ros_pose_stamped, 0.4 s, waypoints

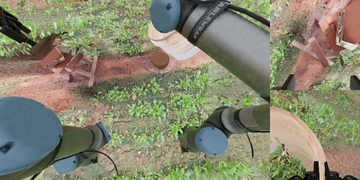R 599 -337 444, 47 -60 -65, -9 -76 64, 9. L 510 409 427, 10 -20 -97, 88 47 -1, 87. Camera 70 -10 775, 37 -1 -93, -11 -99 -3
right_pose: {position: {x: 0.5986, y: -0.3375, z: 0.4442}, orientation: {x: 0.907, y: 0.044, z: 0.242, w: 0.341}}
right_gripper: {position: 0.0090}
left_pose: {position: {x: 0.5095, y: 0.4089, z: 0.4267}, orientation: {x: 0.509, y: 0.853, z: -0.062, w: 0.097}}
left_gripper: {position: 0.0870}

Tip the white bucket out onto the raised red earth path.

right_pose: {position: {x: 0.6024, y: -0.3464, z: 0.4187}, orientation: {x: 0.942, y: 0.026, z: 0.249, w: 0.223}}
right_gripper: {position: 0.0004}
left_pose: {position: {x: 0.5097, y: 0.4088, z: 0.4264}, orientation: {x: 0.509, y: 0.853, z: -0.062, w: 0.097}}
left_gripper: {position: 0.0876}
